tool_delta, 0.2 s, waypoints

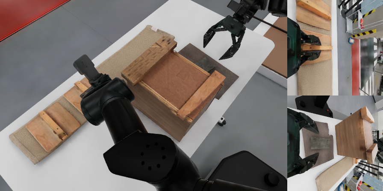R 273 704 624, -54 72 -43, -62 0 79, 83. L -223 745 470, -49 75 45, 68 0 74, 19. Camera 780, 0 85 52, 100 0 0

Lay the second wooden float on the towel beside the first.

R500500500500500500501 L502501498500500500539
